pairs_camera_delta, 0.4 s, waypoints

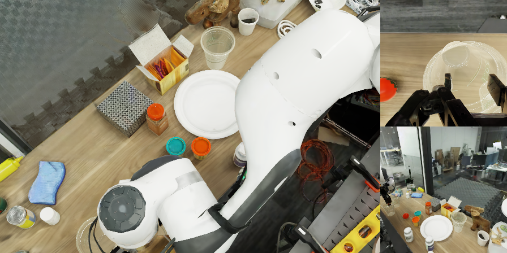R -105 253 865, -1 41 91, -70 64 -30, 45. Camera 989, 0 -41 -91

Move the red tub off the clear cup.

position x=+31 y=-86 z=-27 rotation rx=-0.1 ry=+0.7 rz=-0.4 grip=+19
